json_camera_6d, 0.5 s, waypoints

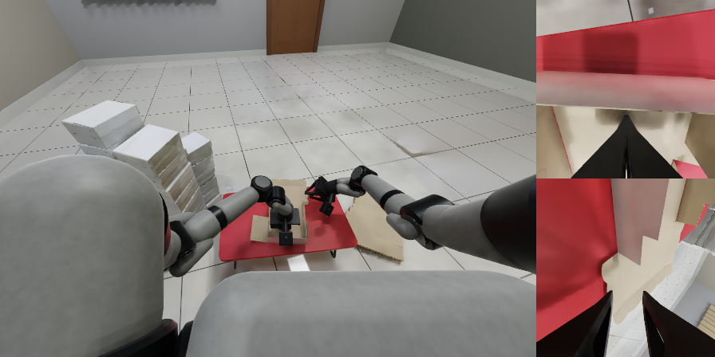R 174 66 791, -66 28 69, -71 -54 -46, 31. L 61 194 712, 4 73 69, -100 1 4, 0. Base. Camera 656, 0 -70 -71
{"right": {"position": [0.174, 0.066, 0.791], "rotation": [-0.248, 0.794, -0.555, -0.705, -0.541, -0.458], "gripper": 0.031}, "left": {"position": [0.061, 0.194, 0.712], "rotation": [-0.021, 0.688, -0.726, -0.999, 0.012, 0.040], "gripper": 0.000}, "base": [0.000, 0.000, 0.000]}

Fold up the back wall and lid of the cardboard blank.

{"right": {"position": [0.177, 0.065, 0.791], "rotation": [-0.253, 0.795, -0.551, -0.710, -0.539, -0.453], "gripper": 0.031}, "left": {"position": [0.061, 0.193, 0.711], "rotation": [-0.022, 0.689, -0.725, -0.999, 0.014, 0.043], "gripper": 0.000}, "base": [0.000, 0.000, 0.003]}
